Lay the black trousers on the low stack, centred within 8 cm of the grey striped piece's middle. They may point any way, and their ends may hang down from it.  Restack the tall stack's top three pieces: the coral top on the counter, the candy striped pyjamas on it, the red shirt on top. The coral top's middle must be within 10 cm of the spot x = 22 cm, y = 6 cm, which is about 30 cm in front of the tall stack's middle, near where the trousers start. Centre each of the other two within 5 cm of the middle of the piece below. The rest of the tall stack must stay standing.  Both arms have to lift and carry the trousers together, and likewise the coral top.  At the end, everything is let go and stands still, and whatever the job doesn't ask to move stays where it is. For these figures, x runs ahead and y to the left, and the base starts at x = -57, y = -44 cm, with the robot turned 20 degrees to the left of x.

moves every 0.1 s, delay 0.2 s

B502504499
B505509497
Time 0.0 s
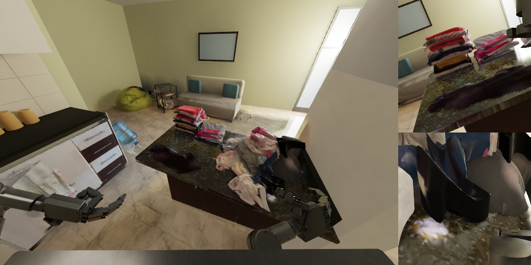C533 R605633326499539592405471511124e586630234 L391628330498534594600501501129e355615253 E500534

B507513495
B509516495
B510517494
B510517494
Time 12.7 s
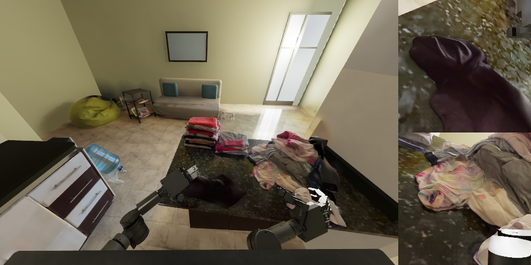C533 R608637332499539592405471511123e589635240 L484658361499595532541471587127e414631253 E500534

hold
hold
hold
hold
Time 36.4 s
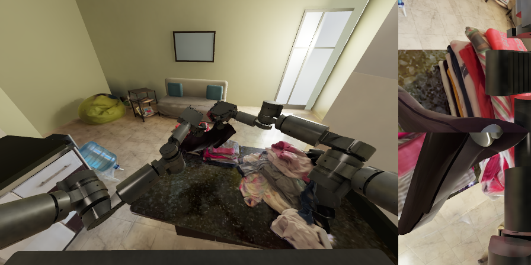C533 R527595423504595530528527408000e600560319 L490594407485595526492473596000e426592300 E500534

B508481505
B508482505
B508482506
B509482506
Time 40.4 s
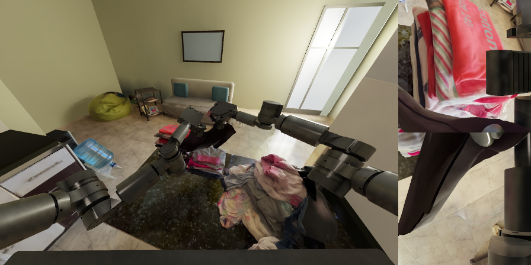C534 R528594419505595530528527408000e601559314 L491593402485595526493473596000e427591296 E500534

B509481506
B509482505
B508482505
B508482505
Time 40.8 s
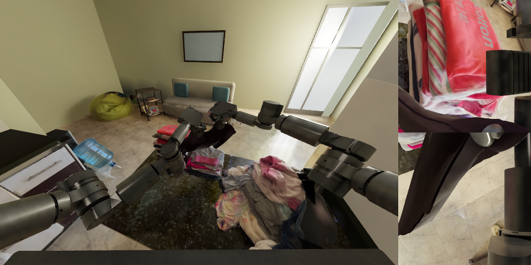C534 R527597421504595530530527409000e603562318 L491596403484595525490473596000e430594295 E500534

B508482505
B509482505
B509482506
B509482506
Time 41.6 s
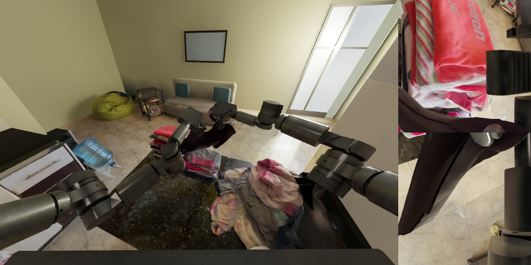C534 R529595418504595530528527408000e602561314 L492595402485595526492473596000e428592295 E500534

hold
hold
hold
R498506499 L498505498
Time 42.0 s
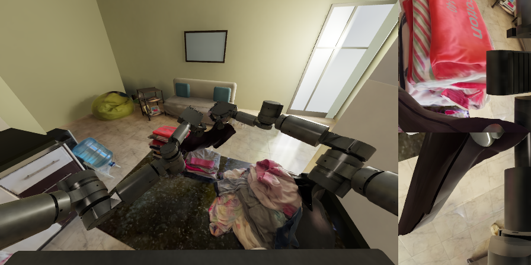C534 R527598418504595530528527408000e600564313 L490598401485595526492473596000e426596294 E500534

R497511497 L497511497
R497513496 L497514497
R496513497500501501500 L496513497501501500500
R496513497 L497512496
R499511493 L500511493
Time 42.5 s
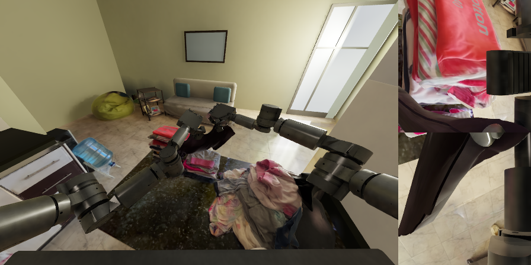C534 R526602417504595530528528408000e601568313 L489602400485595526493473596000e425598293 E500534

R503509490 L502509490
R503508489 L504509489
R503509489 L504509489
R504508489 L503509489
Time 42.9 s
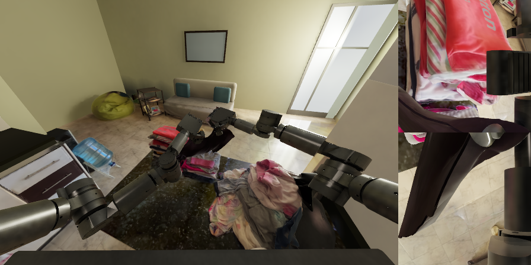C534 R526606413504595530527528408000e604573312 L489606397485595527493472596000e423602291 E500534

R504508489 L503509489
R504509489 L504508489
R503509490 L503508490
R503509491 L503509491
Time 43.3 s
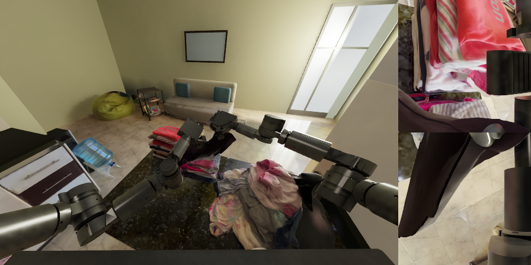C534 R527610409504595530527528408000e610578310 L491610392485595527493472596000e423606289 E500534

R503510491 L503511492
R503512491 L502512492
R502512492 L502511491
R502512492 L502511491
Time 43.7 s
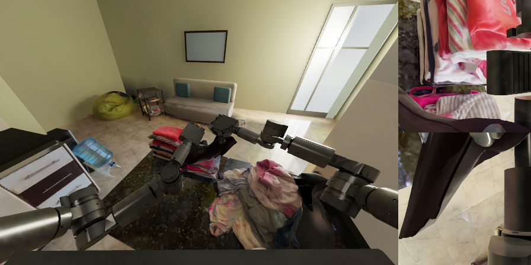C534 R529613405504595530527528408000e614582309 L492613389485595527493472596000e423608287 E500534

R503512491 L503512492
R503512491 L503512492
R502511493 L502510493
R502512494 L502510494
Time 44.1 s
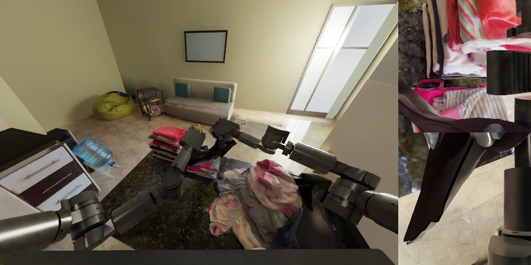C534 R530618401504595531527528408000e616588306 L493619385485595527493472596000e422610284 E500534

R502513494 L502512494
R501514493 L502513494
R501513493 L501512494
R502514493 L501513494
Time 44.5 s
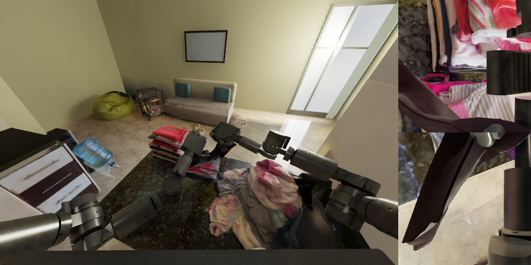C534 R531623399504595531527529408000e617592304 L494623382485595527493472596000e422612283 E500534

R502514494 L502513494
R501512495 L502511495
R501512495 L501511496
R500513495 L501512496
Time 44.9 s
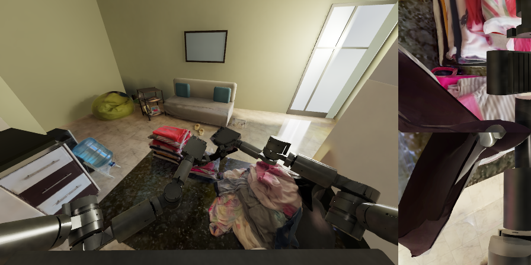C534 R532629397504595530527528408000e618598301 L494629380485595527493472596000e421613282 E500534

R500513495 L502513496
R500514495 L501513496
R501514495 L501513495
R500511495 L501512496
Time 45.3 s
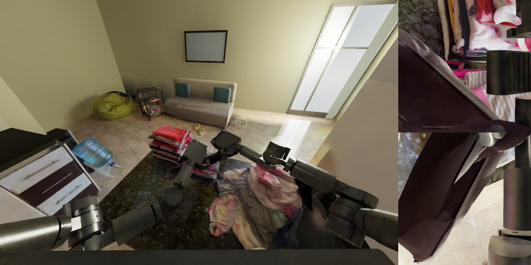C534 R533634395505595530527528408000e618602298 L495634378485595527493472596000e421614281 E500534

R500513496 L501512497
R500514497 L502513497
R499514497 L502513498
R499514497 L501513498
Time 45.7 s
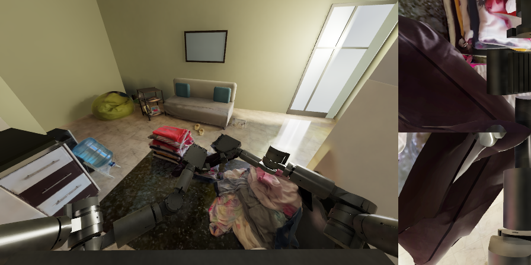C534 R533639393505595530527528408000e617606296 L495639377485595527493472596000e421614281 E500534

R499510497 L501510498
R499509497 L501509498
R499512498 L501512498
R499513498 L500512499
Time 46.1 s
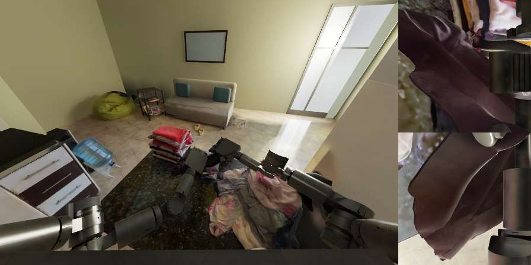C534 R533645392504595530527528408000e615610293 L496645375485595526493473596000e421614280 E500534

R500511498499500500514 L500510499500500501514
R500511498500500500507 L500510498500500501507
R501504499500500500516e498505495 L501503498500500500518
R500498498500500500516 L500496499500500500515
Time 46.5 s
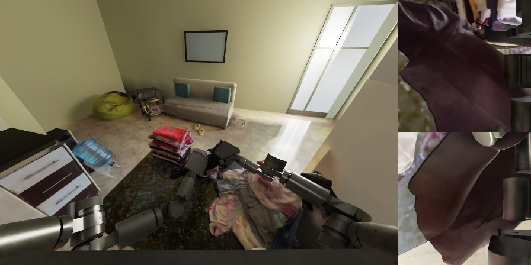C534 R532648391503596529527527408006e613612291 L496649375485595526493473596003e422614280 E500534

R501493500501500499526 L500494499500500500526
R501494499500500500519 L500494499500500500519
R502481496500500500514 L500480497500500500514
R502466494500500500507 L501466495500500500507
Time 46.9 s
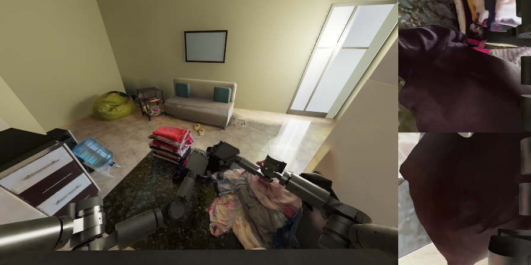C534 R532649390503596529528527408033e614612291 L497648374485595527494472596034e422614280 E500534

R498460500500504499500 L493462507499504499500e487508497
R492459505500507499500 L483462521499507499500e478504505
R487460508500509500500 L479461528500508499500
R485460509500509500500 L478461532500509499500
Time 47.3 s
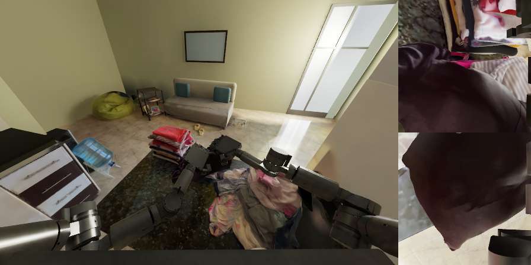C534 R532637389504596529526527407042e620606295 L497636374485595527497472596043e419616279 E500534

R482460508500509500500 L478461534500509499500
R481460508500509500500 L479460534500509499500
R484466507500508500500 L483466528499508499500
R485471506500507500500 L485469525500507499500
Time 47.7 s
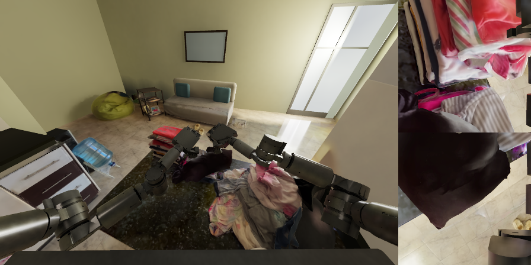C534 R526620393508596528513527405042e613596303 L487620387489595528509472596043e409612287 E500534

R491484504500504500500 L491483514501503500500
R497495501e495503499 L497495504
Re499506498
hold
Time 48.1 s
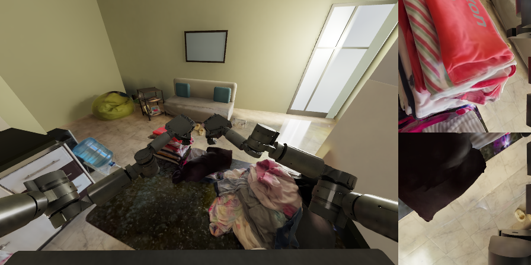C534 R520607395511595528505528404042e604590307 L480608398492595530516472595043e399601297 E500534

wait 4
B501505498
B502509496
B502514494
B503518493
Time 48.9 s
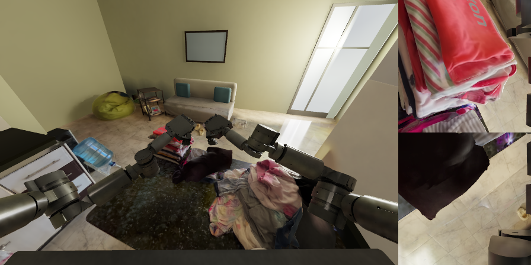C534 R520608396511596527504527404042e603591307 L480608398492595530517472595043e399601297 E500534

B503519493
B503520492
B503520492
B503520492
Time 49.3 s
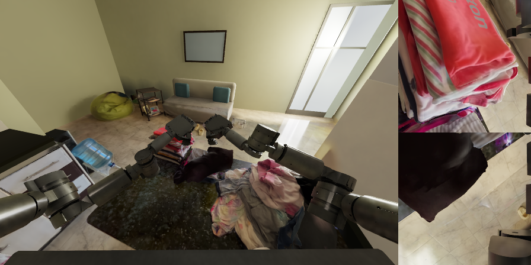C534 R521606396511595527504527404042e603589308 L480606399492595530517472594043e400599298 E500534

B503520492
B503520492
B503520492
B503520492
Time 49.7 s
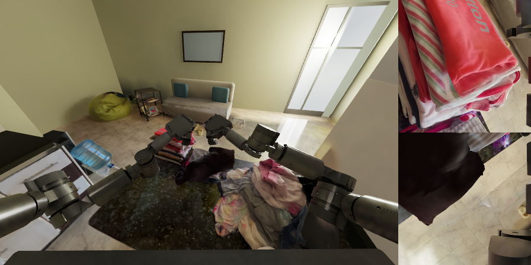C534 R520608396511595527504527404042e603591308 L479608398492595530516472595043e399601297 E500534

B503520492
B503520492
B503520492
B503520492
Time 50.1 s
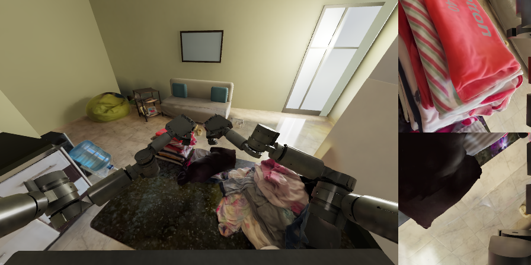C534 R521608396511595527504527404043e604591308 L481608398492595530516472595043e401601297 E500534

B503520492
B503520492
B503520492
B503520492
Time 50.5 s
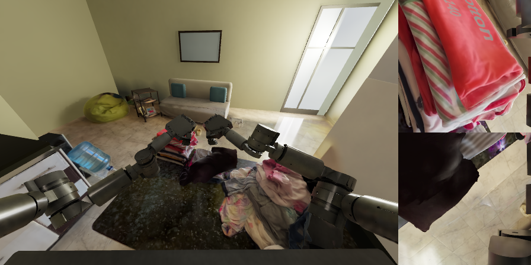C534 R519608397511595527504527404043e602591308 L479608399492595530517472594043e398601298 E500534

B503520492
B503520492
B503520492
B503520492
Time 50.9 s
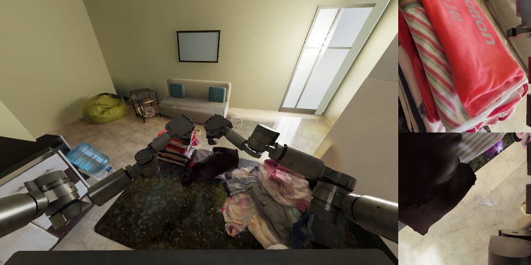C535 R522607394511595527504527404043e604590305 L481607396492595530517472594043e400600296 E500534

B503520492
B503520492
B503520492
B503520492
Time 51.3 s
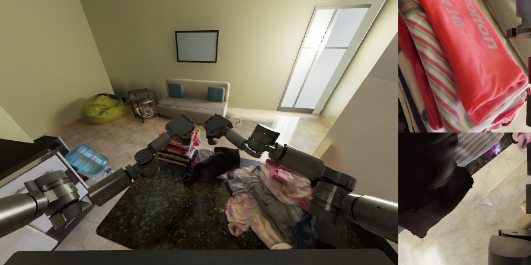C534 R519606396511595527504527404043e602589308 L479606398492595530517472595044e398599298 E500534

B503520492
B503520492
B503520492
B503520492
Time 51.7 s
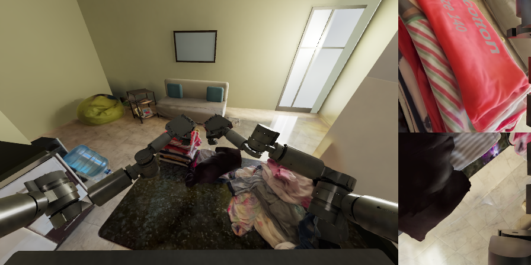C534 R522605396511596527504527404043e605588308 L482605398492595530517472595044e401598297 E500534

B503520492
B503520492
B503520492
B503520492
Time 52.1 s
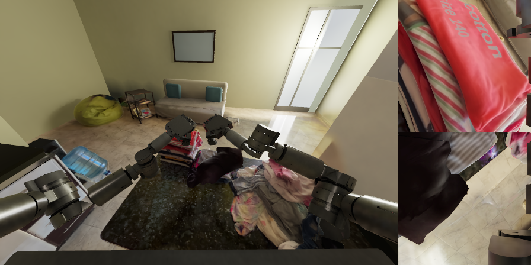C534 R522608396511595527504527404043e605591308 L482608398492595530516472595044e401601298 E500534

B503520492
B503520492
B503520492
B503520492
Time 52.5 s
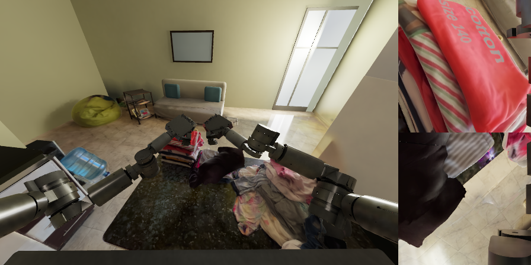C534 R518611395512596527502527404043e600594305 L478610398492595530518472594044e396604298 E500534

B503520492
B503520492
B503520492
B503520492
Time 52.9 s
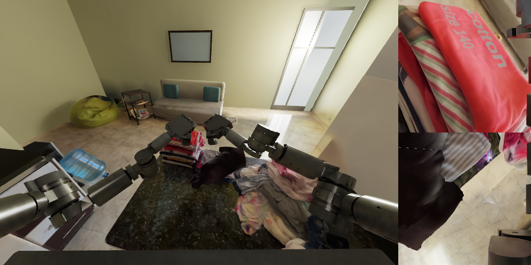C535 R521607398511596527504527404043e604590309 L481607400492595530517472594044e400600299 E500534

B503520492
B503520492
B502520492
B502520492
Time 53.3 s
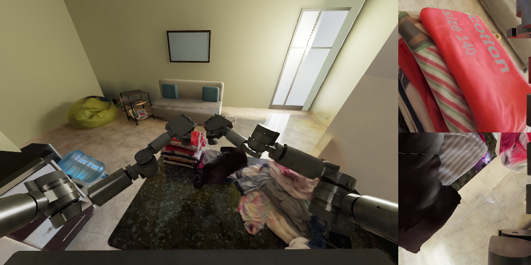C534 R523606393511596527504527404043e606589305 L482606395492595530517472595044e402599295 E500534

B502520492
B503520492
B503520492
B503520492
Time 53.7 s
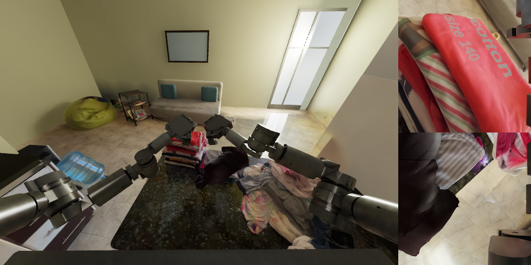C534 R520607396511596528505527404043e604590308 L479607397492595530516472595044e400600296 E500534

B503520492
B503520492
B503520491
B503520492
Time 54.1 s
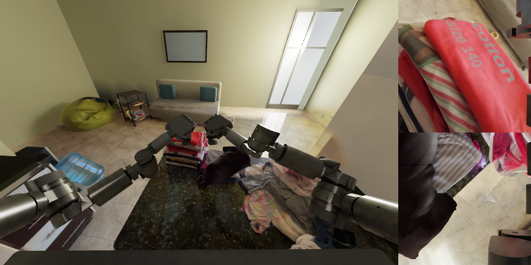C534 R521606397511596528505527404043e605589309 L481606399492595530516472595044e401599297 E500534

B503520492
B503520492
B503520492
B503520492
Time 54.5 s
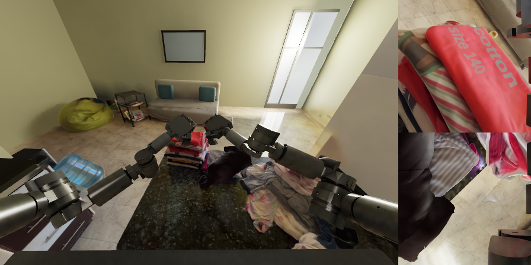C534 R519609397511596527504527404043e603592309 L479609399492595530516472595044e399602298 E500534

B503520492
B503520492
B503520492
B503520492
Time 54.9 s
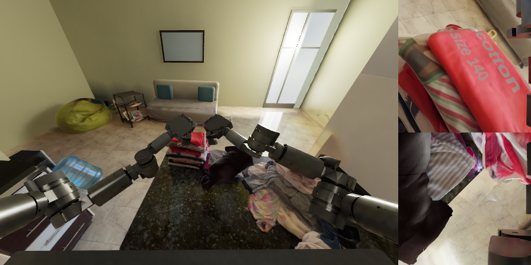C534 R520605396512596527503527404043e603588307 L480605398492595530517472594044e399598298 E500534

B502520492
B502520492
B502520492
B503521492
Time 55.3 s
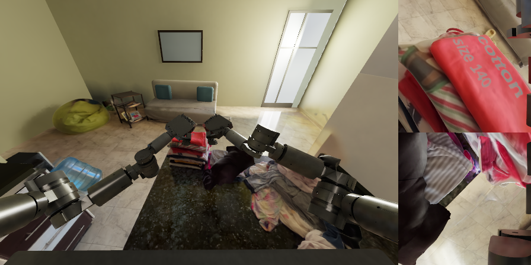C534 R520607398511596528505527404043e604590310 L480607400492595530516472595044e400600298 E500534

B503521492
B503521492
B503520492
B503520492
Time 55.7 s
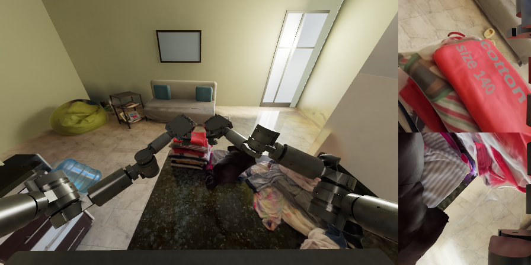C534 R519605400511596527504527404043e602588311 L479604402492595530517472595044e398597301 E500534

B503520492
B503520492
B503520492
B503520492
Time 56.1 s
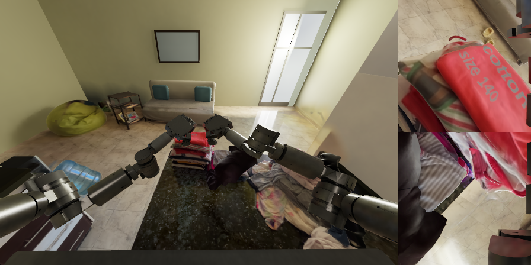C534 R519602397511596527504527404043e602585309 L479602399492595530516472595044e399595297 E500534

B502520492
B502520492
B502520492
B503520492
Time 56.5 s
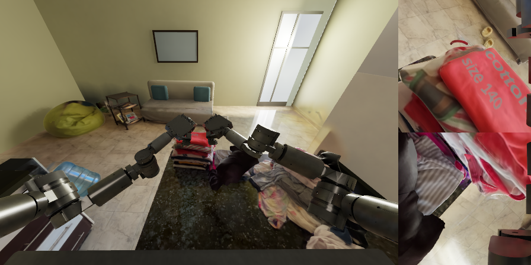C535 R518603394511596527504527404043e601586306 L478602396492595530516472595044e397596295 E500534

B503520492
B503520492
B503521492
B503521492
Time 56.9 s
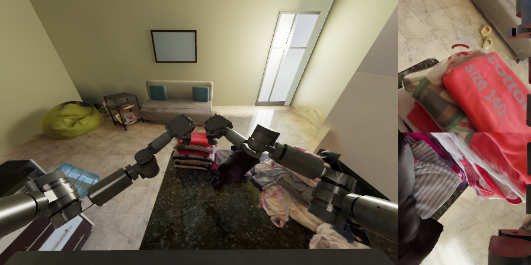C534 R518607396511596527504527404043e601590307 L478607398492595530517472595044e397600297 E500534

B503521492
B503520492
B502520491
B502520492
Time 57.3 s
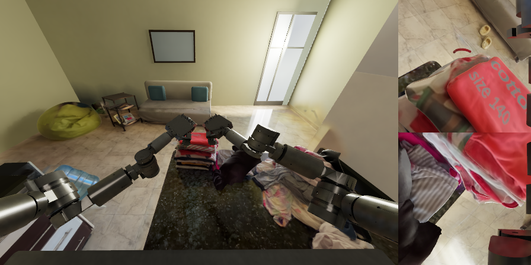C534 R524605394511596527503527404043e607588305 L484605396492595530517472594044e403598295 E500534

B502520492
B503520492
B503520492
B503520492
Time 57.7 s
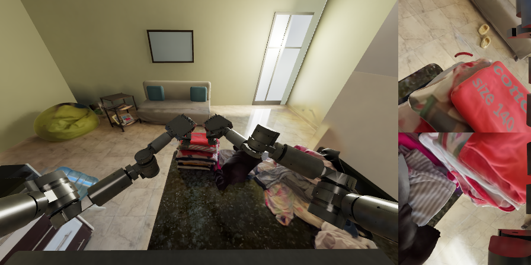C533 R523606398511596528505527404043e607588310 L483605400492595530515472595044e403598298 E500534

B503520492
B502520492
B502515494
B501511496
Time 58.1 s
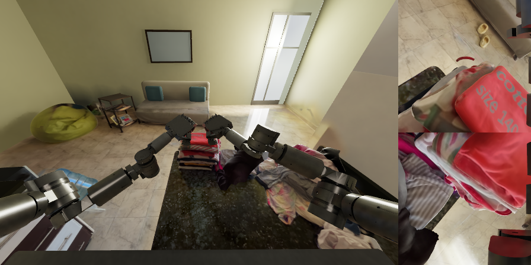C534 R523606397511596527504527404043e607589309 L483606399492595530516472595044e403599298 E500534

B501506498
hold
hold
hold
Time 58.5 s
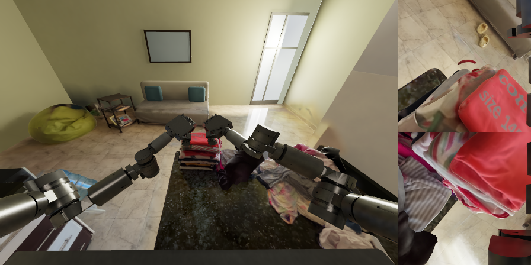C535 R520610395511596527503527404043e603592306 L480609397492595530517472594044e399602297 E500534

hold
R501505503 L501505503
R502511505 L502511505
R503513506 L503514505
R502512506 L503513506
R502512506e496512494 L503513505499501500500e519509491
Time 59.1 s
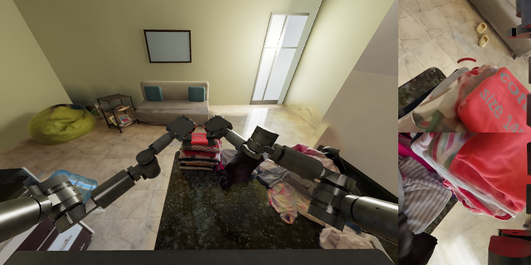C535 R521613395511596527503527404043e603594304 L481612398492595530518472594044e403606294 E500534

R502512506e496512494 L503513505e520507491
R500510504 L503509503
R501509504 L503509503
R502511505 L503511505
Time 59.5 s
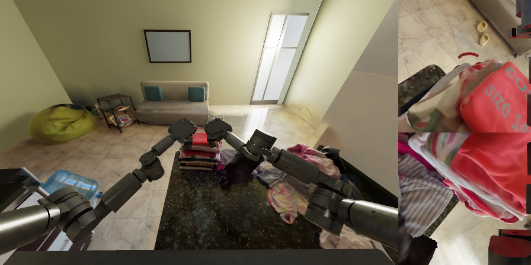C535 R522617398511596527503527404043e601598302 L482617400492595530519472594044e412610290 E500534

R503513506501499500500 L504513505
R502512507 L504513505
R502513506 L503513505
R502512506 L504512505
